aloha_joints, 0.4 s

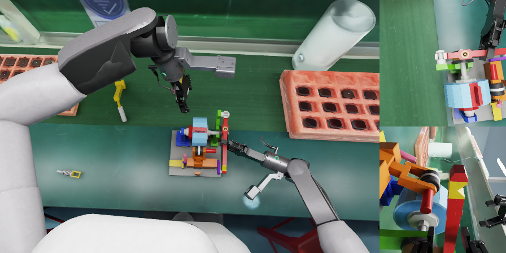R joints -20 49 -8 -94 -81 -52 -42, 320 -147 164, 36 93 0, -2 1 100, 36. L joints -92 23 84 -86 -17 57 -79, 433 -15 278, 0 -24 -97, -100 10 -2, 70. Camera 142 -32 841, 33 1 -94, 4 -100 0
[-1.603, 0.396, 1.469, -1.509, -0.303, 0.998, -1.381, 1.00, -0.351, 0.861, -0.139, -1.644, -1.414, -0.900, -0.732, 0.51]

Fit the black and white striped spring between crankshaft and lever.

[-1.603, 0.396, 1.469, -1.509, -0.303, 0.998, -1.381, 1.00, -0.403, 0.935, -0.119, -1.639, -1.406, -0.882, -0.811, 0.53]
